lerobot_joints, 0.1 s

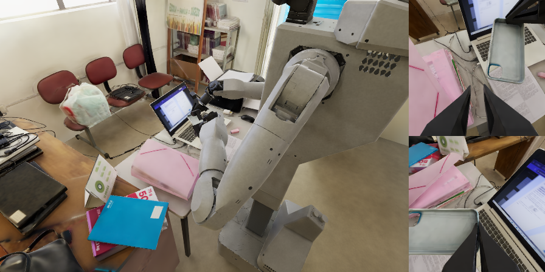R joints -16 -32 33 97 -12 -38 38, 583 -55 198, 36 66 -66, 87 -49 -1, 3. L joints 13 45 -52 -123 76 40 -55, 446 81 201, 59 -19 -78, -32 -95 -1, 25. Camera -76 785 939, 42 -62 -66, -82 -57 1
{"right_j1.pos": -16.4, "right_j2.pos": -32.3, "right_j3.pos": 33.3, "right_j4.pos": 97.0, "right_j5.pos": -11.6, "right_j6.pos": -38.3, "right_j7.pos": 38.1, "right_grip.pos": 3, "left_j1.pos": 12.5, "left_j2.pos": 44.6, "left_j3.pos": -51.8, "left_j4.pos": -123.3, "left_j5.pos": 75.9, "left_j6.pos": 39.5, "left_j7.pos": -55.4, "left_grip.pos": 27}

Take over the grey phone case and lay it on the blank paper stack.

{"right_j1.pos": -14.2, "right_j2.pos": -35.1, "right_j3.pos": 30.6, "right_j4.pos": 98.6, "right_j5.pos": -12.5, "right_j6.pos": -38.3, "right_j7.pos": 38.0, "right_grip.pos": 0, "left_j1.pos": 8.4, "left_j2.pos": 43.2, "left_j3.pos": -50.9, "left_j4.pos": -123.7, "left_j5.pos": 76.4, "left_j6.pos": 37.7, "left_j7.pos": -59.4, "left_grip.pos": 27}
